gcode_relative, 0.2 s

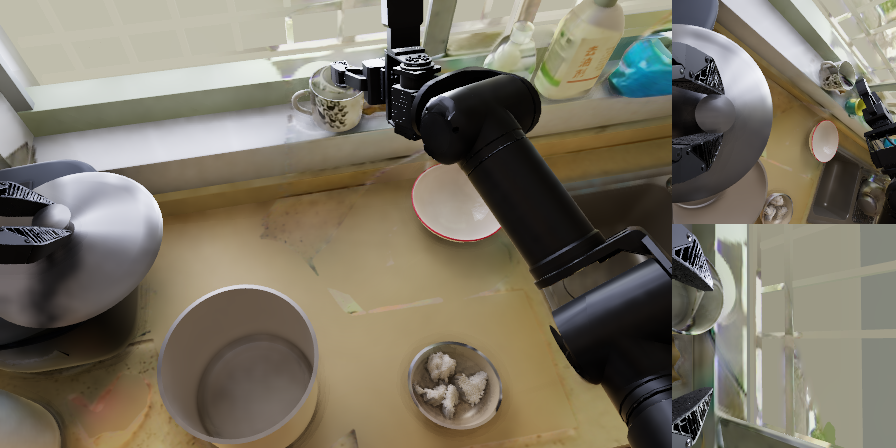R 828 -166 267, 89 0 -45, -1 -100 -1, 92. L 509 264 375, 29 -66 -70, -91 -41 1, 36. Camera 173 21 821, 52 -10 -85, -19 -98 0

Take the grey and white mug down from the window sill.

T1 G91 G1 X1.9 Y1.7 Z-8.9 A0.0 B0.0 C0.0 S52.5
T2 G91 G1 X0.0 Y0.0 Z0.0 A0.0 B0.0 C0.0 S23.1
